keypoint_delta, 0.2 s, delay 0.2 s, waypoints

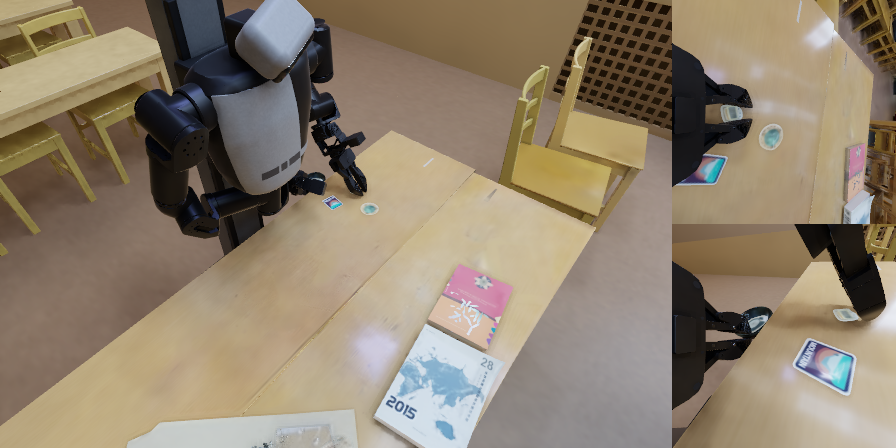R -104 1043 1168, 26 75 61, -29 66 -69, 6. L 95 1005 1106, 53 78 -32, -51 0 -86, 20. Camera 1017, 0 73 69, 100 0 0

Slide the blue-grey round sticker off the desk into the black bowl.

R504502506498505494502496503 L498501502500502504495502496
